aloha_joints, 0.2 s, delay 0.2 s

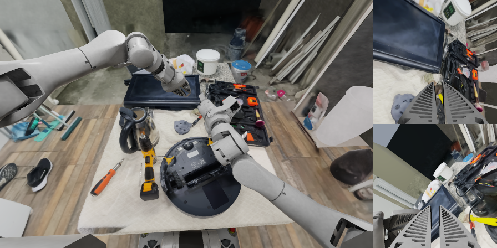R joints -52 -32 -43 -126 68 21 -49, 587 -63 213, 96 11 -26, -14 -62 -77, 18. L joints -18 44 74 -90 -146 26 48, 654 12 186, 41 -45 -80, 12 -84 53, 18. Base. Head 0 50. Camera 46 25 650, 65 -1 -76, -1 -100 1
[-0.317, 0.764, 1.292, -1.564, -2.542, 0.461, 0.840, 0.15, -0.901, -0.564, -0.757, -2.199, 1.181, 0.366, -0.857, 0.15, 0.000, 0.000, 0.000, 0.000, 0.865]

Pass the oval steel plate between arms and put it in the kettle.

[-0.327, 0.784, 1.318, -1.594, -2.617, 0.368, 0.878, 0.09, -0.897, -0.372, -0.829, -2.061, 1.034, 0.403, -0.861, 0.16, 0.000, 0.000, 0.000, 0.000, 0.865]
